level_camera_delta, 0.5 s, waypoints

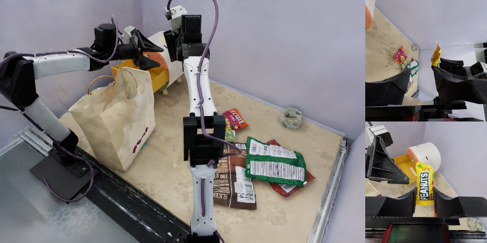R -18 466 789, -31 32 90, 92 -14 37, 43. L -94 503 806, 90 17 40, 23 -97 -12, 64. Camera 819, 0 73 68, 100 0 0

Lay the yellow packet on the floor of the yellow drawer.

R500500500500500500489 L501458501513501489499
